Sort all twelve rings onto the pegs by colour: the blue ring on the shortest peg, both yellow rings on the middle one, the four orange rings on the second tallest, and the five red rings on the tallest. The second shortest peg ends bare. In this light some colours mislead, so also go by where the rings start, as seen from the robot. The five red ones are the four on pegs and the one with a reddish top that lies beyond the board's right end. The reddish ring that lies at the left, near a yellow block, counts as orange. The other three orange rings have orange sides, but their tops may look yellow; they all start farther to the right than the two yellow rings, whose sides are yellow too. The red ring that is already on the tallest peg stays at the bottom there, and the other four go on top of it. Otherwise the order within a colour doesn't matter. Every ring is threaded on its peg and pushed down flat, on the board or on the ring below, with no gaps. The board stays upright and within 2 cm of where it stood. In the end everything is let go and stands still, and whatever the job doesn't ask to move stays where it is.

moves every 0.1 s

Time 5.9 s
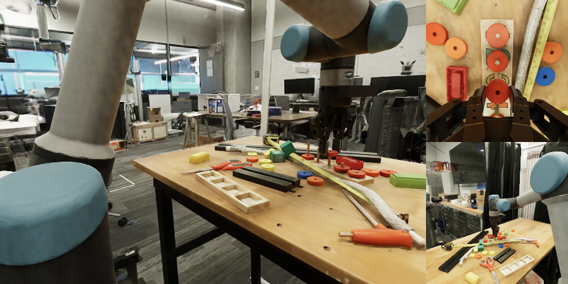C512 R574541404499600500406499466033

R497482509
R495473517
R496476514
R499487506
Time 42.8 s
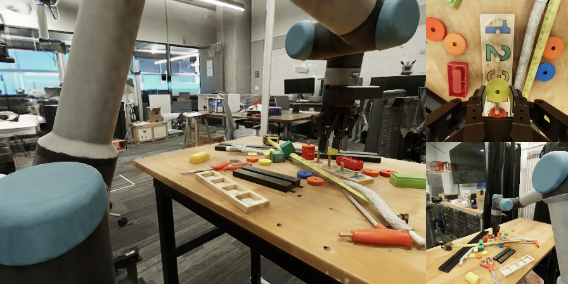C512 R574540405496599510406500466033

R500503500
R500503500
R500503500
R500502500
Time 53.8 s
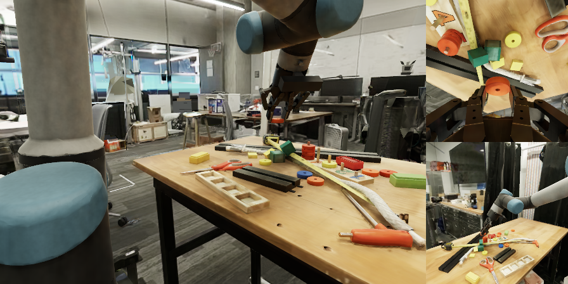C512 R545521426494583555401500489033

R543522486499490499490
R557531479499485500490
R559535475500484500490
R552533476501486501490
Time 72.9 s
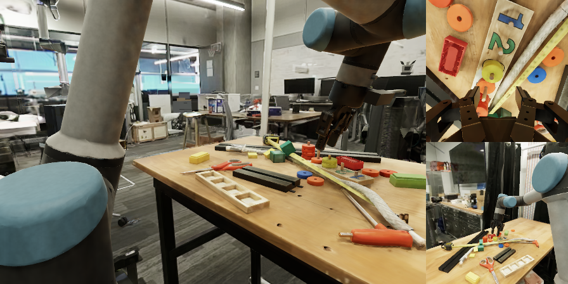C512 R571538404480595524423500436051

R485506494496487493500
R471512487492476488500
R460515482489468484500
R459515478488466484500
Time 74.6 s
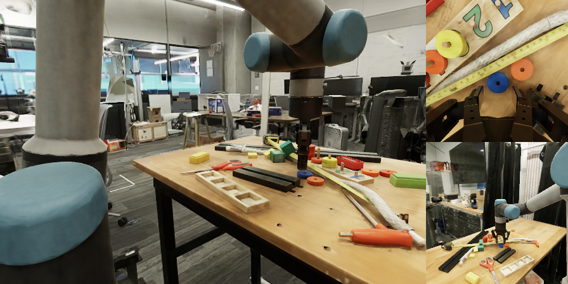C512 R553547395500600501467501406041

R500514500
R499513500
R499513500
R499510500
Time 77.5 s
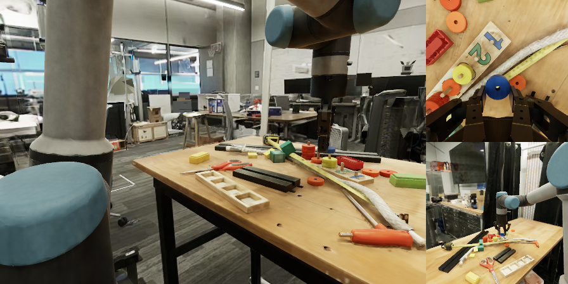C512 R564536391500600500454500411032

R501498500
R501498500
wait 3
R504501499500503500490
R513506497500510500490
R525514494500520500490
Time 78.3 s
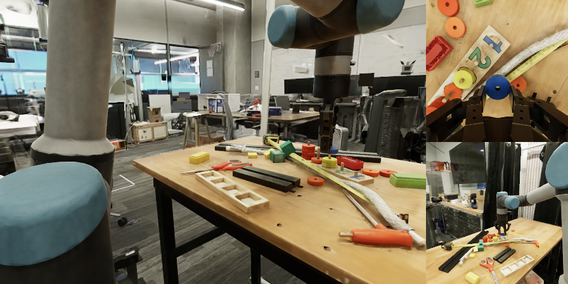C512 R566536390500600500448500415032

R534521492500528500490
R537524490500530500490
R533522490500527500490
R522516492500519500490
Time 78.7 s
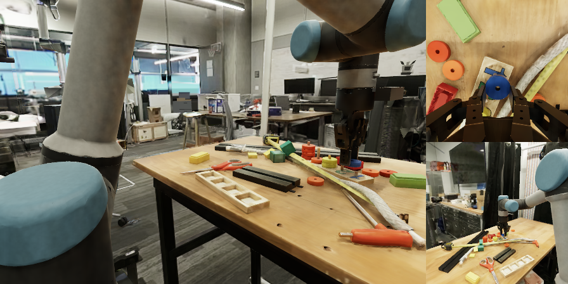C512 R578543387500600500422501437032

R510509496500509501490
R503504499
R501503500
R501503500
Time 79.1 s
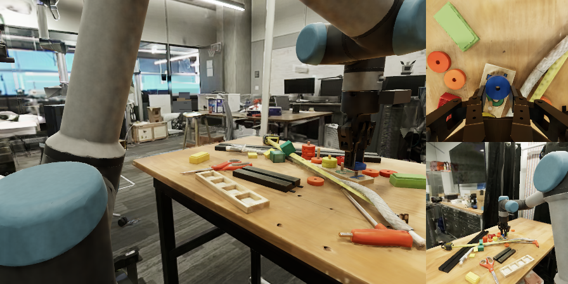C512 R580544386500600501419500441032

R500503500
R500503500
R500502500
hold
hold
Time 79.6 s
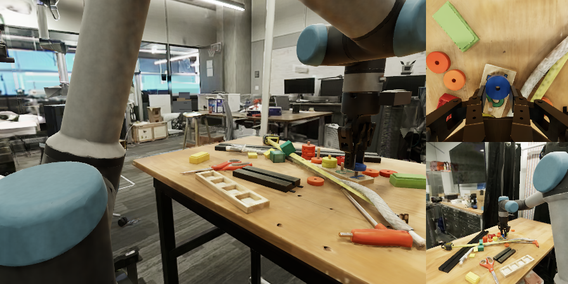C512 R580545386500600500419500441032

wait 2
R500501500
R499502500
R499503500
R499504500
R499503500
R499502500
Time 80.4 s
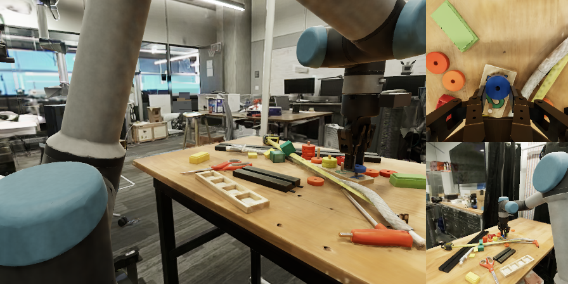C512 R580546386500600500419500441032

R499502500
R499502500
R499503500
R499502500
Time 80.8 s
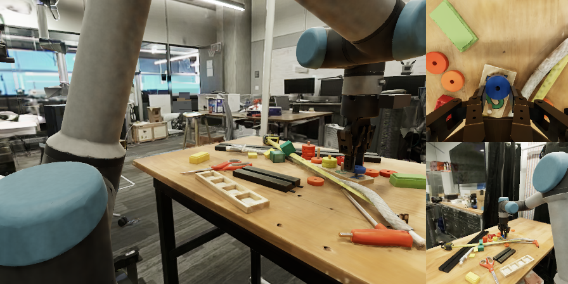C512 R580546386500600500419500441032

R500502500
hold
R500502500
R500502500
R500502500
R499503500
R499503500
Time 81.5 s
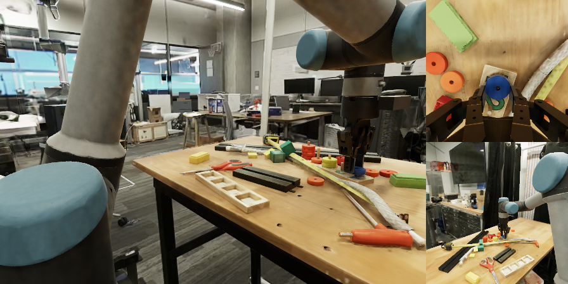C512 R580547386500600500419500441032

R500503500
hold
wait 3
R500503500
R500505500
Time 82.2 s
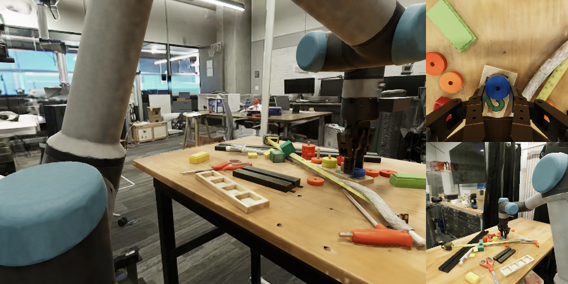C512 R580548386500600500419500441032

R499505500
R499504500
R499502500499500500514
R500501500500500500510
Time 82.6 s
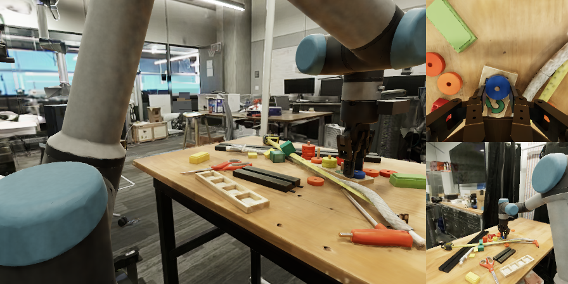C512 R580549386500600500419500441035

R500500500500500500510
R500500500500500500505
R500493500
R500487500
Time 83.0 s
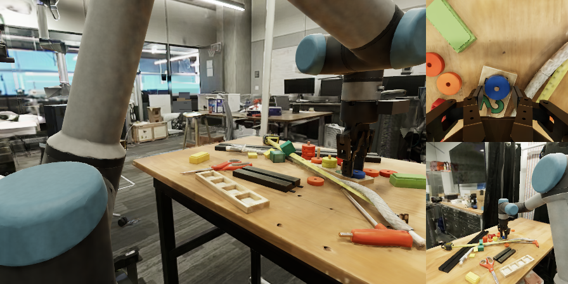C512 R580549386499600500419499441042

R500474501500492500508
R500466501500484499508
R501473501501486499508
R501486500501494499500
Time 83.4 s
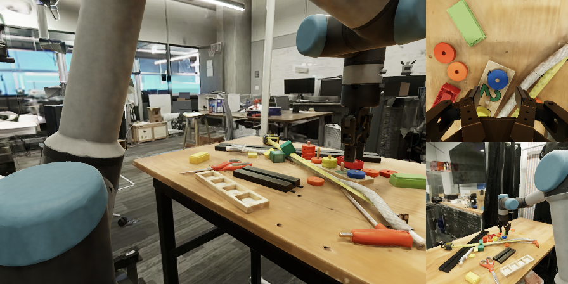C512 R580541386499600500428499431051

R501496500
R501496500
R501496500
R501497500
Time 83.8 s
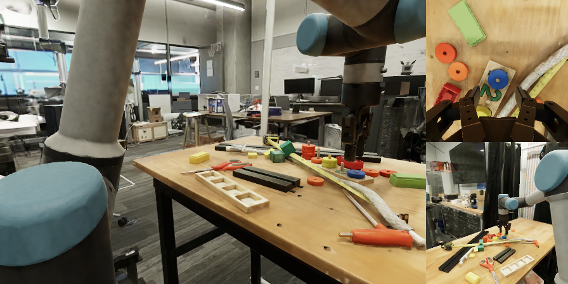C512 R580540386500600500428500431051

R500498500
hold
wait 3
R499500500500499500500
R496501499500495500500
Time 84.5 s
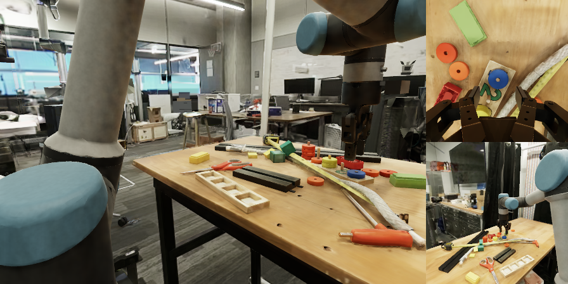C512 R580540386500600500429500430051

R491502499500489500500
R485504498500482500500
R481505498500478500500
R478507498500474500500
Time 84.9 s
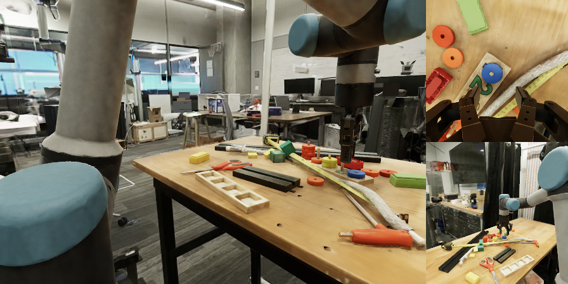C512 R575541385500600500446500416051

R476507498500472500500
R474508498500470500500
R474508497500470500500
R475509497500470500500
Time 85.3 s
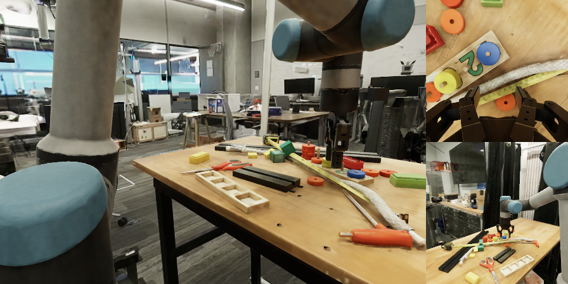C512 R566543384500600500480500402051

R476508497500472500500
R477508498500474500500
R481507498500479500500
R485506499500484500500
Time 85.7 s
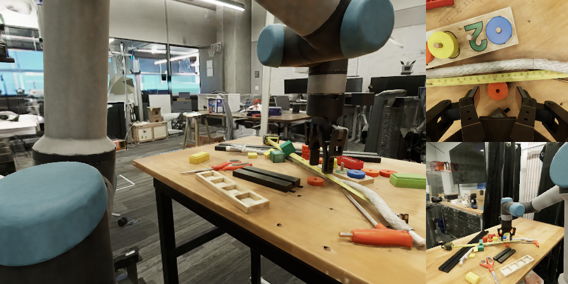C512 R559545383500600500508500400051

R491504499500490500500
R495502500500495500500
R498502500
R498501501
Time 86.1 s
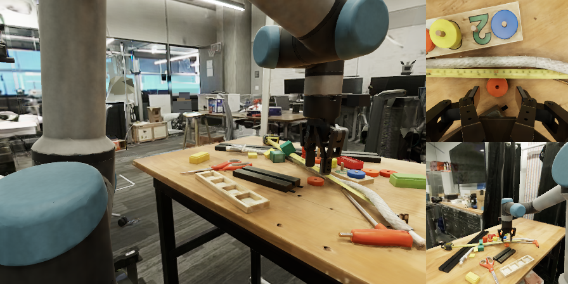C512 R557546383500600500517500401051

R498501501
R499501501
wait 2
R500505500
R500509500
R500512500
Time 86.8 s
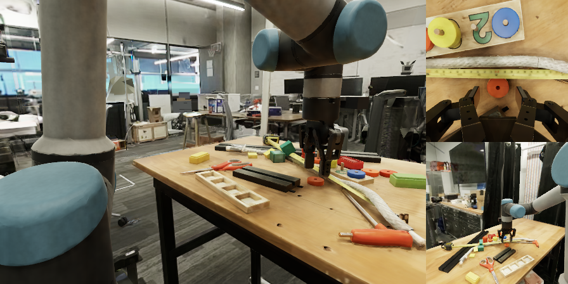C512 R557548383500600500517500401051

R500513500
R500512500
R500512500
R500509500
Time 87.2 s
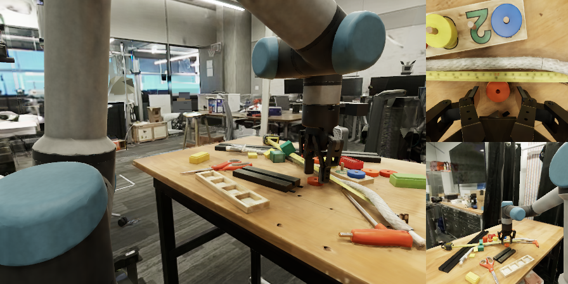C512 R557551383500600500517500401051

R500508500
R500505500499500501490
R500503500499500501490
R500502500500500500491
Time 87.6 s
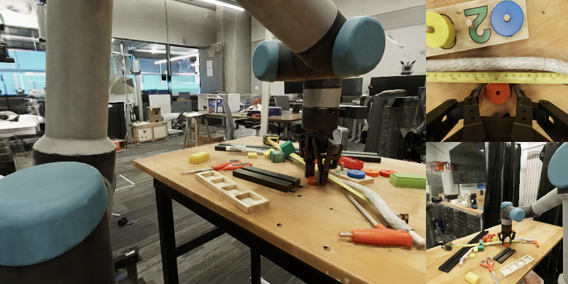C512 R557552383500600500517500401041

hold
hold
hold
R500500499500500500460
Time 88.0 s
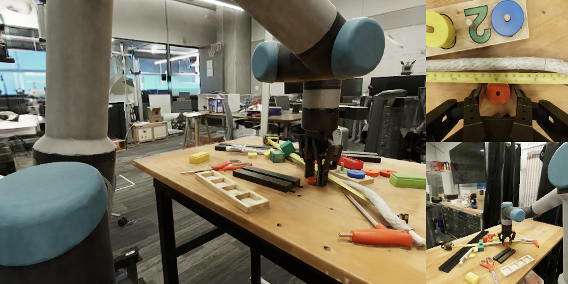C512 R557553383500600500517500401041

R500500499500500500460
R500500500500500500460
R500500500500500500467
R500500500500500500467
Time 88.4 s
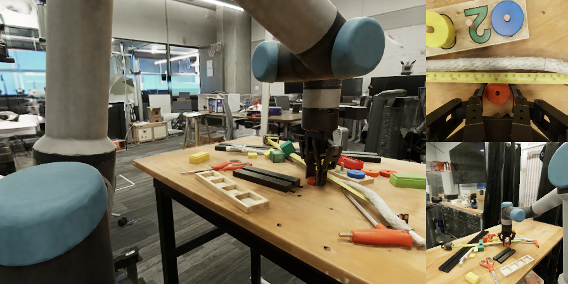C512 R557553383500600500517500401033

R500500500500500500467
R498498499
R496495499
R496489499
R498484500
R502475504
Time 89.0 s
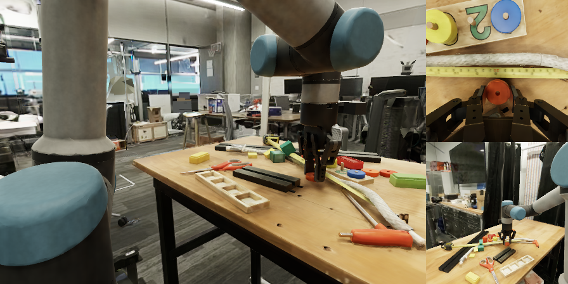C512 R556550382500600500517500401033

R504468508
R508466516500508500490
R510468520500516500490
R508480515500514500490
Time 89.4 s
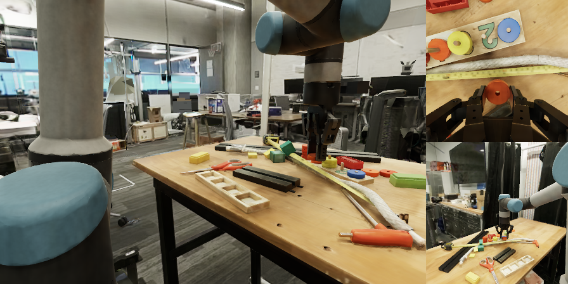C512 R558538388499600500505500400033

R503491507500506499490
hold
hold
hold
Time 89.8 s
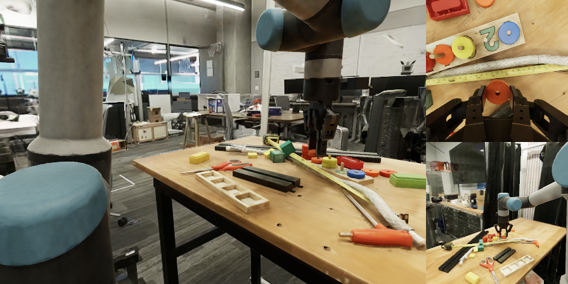C512 R559537389500600500503500400033

hold
R500499501500501500490
R502499504500504500490
R505499509500509500490
R508499513500514500490
R510500517500519500490
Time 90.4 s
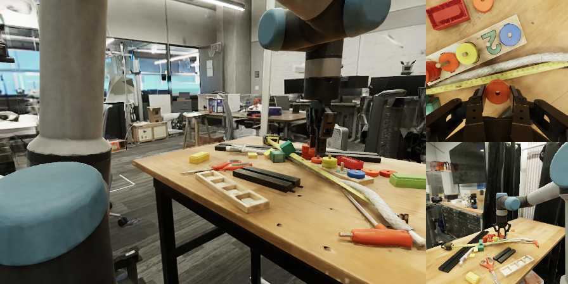C512 R561537392500600500490500400033

R512500520500522500490
R513501523500524500490
R514501524500526501490
R513502525500527501490
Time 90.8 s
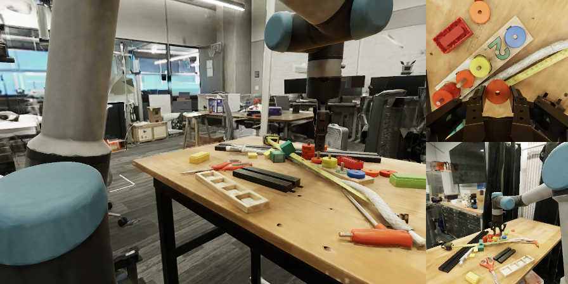C512 R565536400500600500461500408033

R512502525500526501490
R511503525500525500490
R510504524500523500490
R509504522500521500490
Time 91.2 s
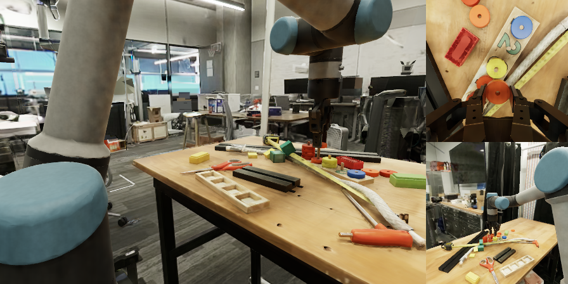C512 R569537408500600500437500423033

R507504518500518500490
R506503514500514500490
R504503509499508501490
R502502504499503501490
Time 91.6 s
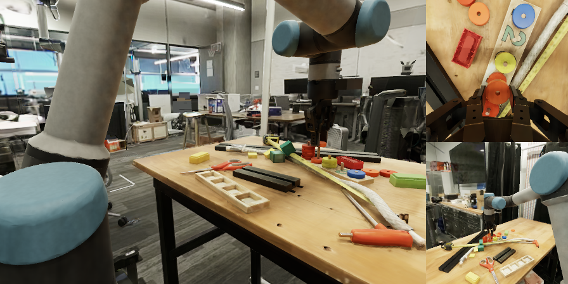C512 R571537413500600500423500436033

R501502501
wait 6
R500501500
R500502500
R500503500
R499504500
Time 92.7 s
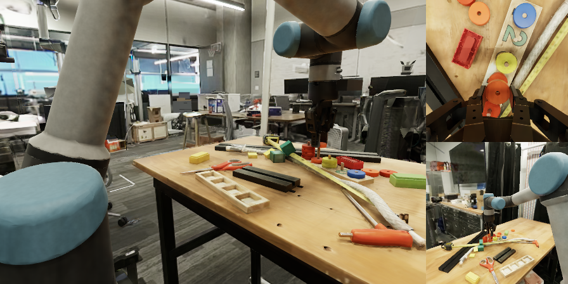C512 R571538414500600500423500436033

R499503500
R499503500
R499503500
R499503500
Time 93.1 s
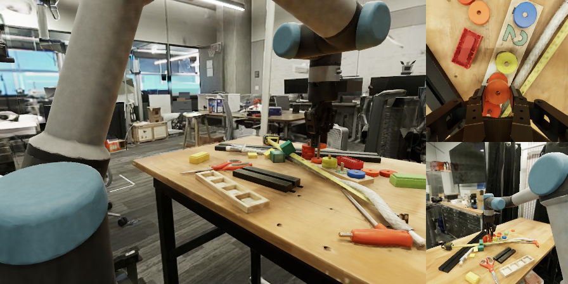C512 R571539414500600500423500436033

R499503499
R499503499
R499503499
R499503500
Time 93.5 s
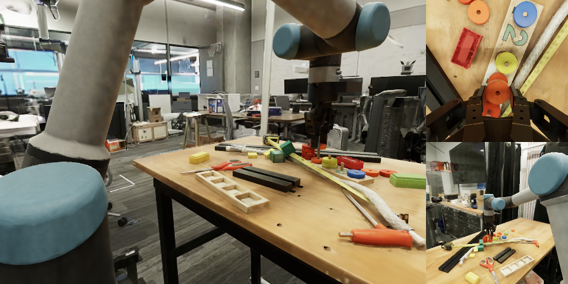C512 R571539414500600500423500436033

R499503499
R500503499
R500503499
R500503500
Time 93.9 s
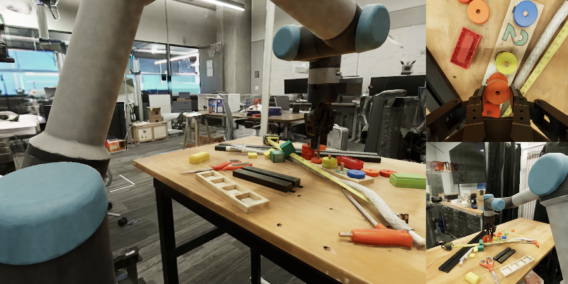C512 R571540414500600500423500436033

R500503499
R500503499
R499502499
hold
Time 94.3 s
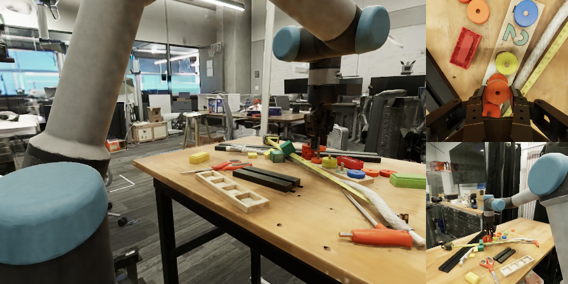C512 R571540414500600500423499436033

hold
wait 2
R500502500
R500504500
R500507500
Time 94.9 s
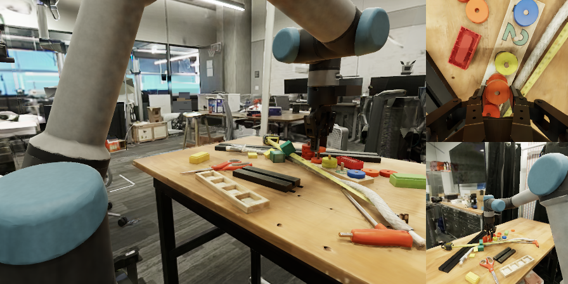C512 R571541414500600500423499436033

R500509500
R500511500
R500512500
R500510500
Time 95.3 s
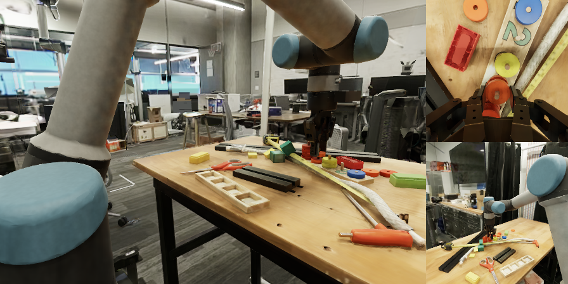C512 R571545414500600500423500436033

R500508500
R500505500
R500504500
R500502500500500500514
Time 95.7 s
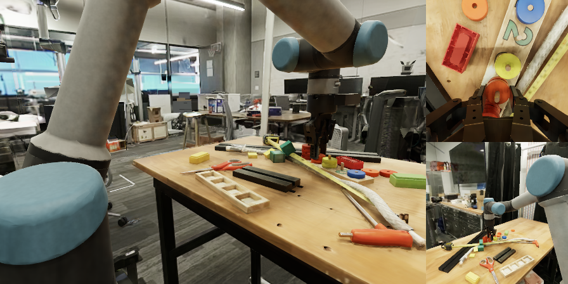C512 R571546414500600500423500436033

R500502500500500500510
R500501500500500500510
R500501500500500500505
R500486500
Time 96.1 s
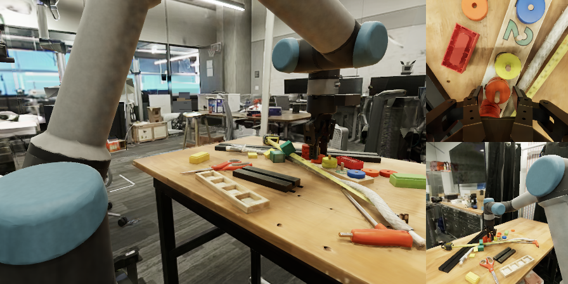C512 R571546414500600500423500436042

R500471500
R502469498500508500508
R504478496500516499508
R504489496501514499508
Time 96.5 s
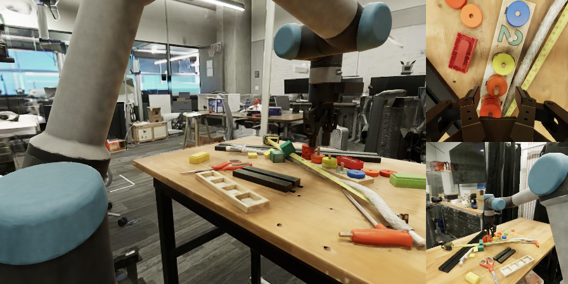C512 R571539413499600499416499445050

R503492499501506499500
R501495500
R501495500
R500497500
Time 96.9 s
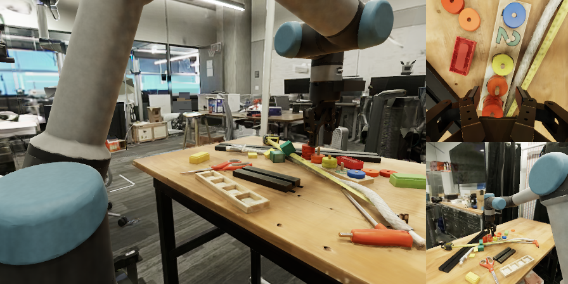C512 R571538413499600500415499447051

R501496500
R501497500
R500498500
hold
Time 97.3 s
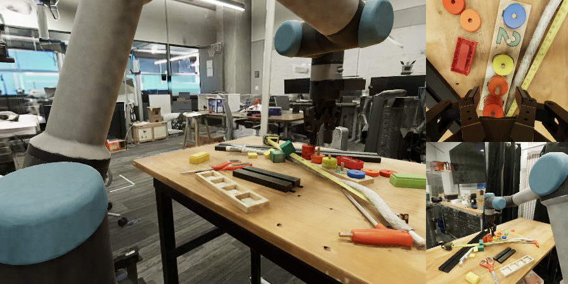C512 R572538413500600500415500447051

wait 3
R513501492500502500500
R547505467500505500500
R587512430500509500500
R612519396500512500500
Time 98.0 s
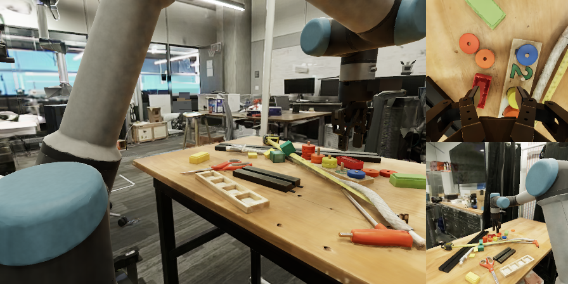C512 R591539397500600500411501454051

R576515424500509501500
R569516417500509501500
R560516416500508501500
R560517411499508500500
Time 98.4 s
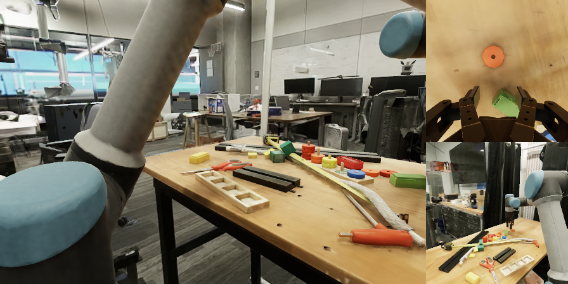C512 R618544365500600500407501464051

R526511457499504501500
R506506489
R501504500
R501504500
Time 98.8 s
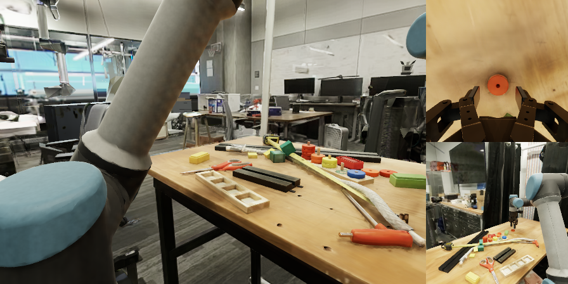C512 R622545358500600500406500467051

R501505500
R500505500
R500503500
hold
